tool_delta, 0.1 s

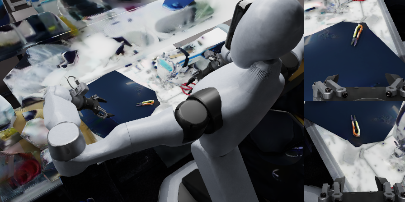R 191 934 830, -59 81 -3, -5 0 100, 58. L -203 935 700, 56 74 36, 49 6 -87, 90. Camera 1046, 0 78 63, 100 0 0

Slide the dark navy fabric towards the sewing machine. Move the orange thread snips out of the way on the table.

R541459542503489493499 L497472539480496518500
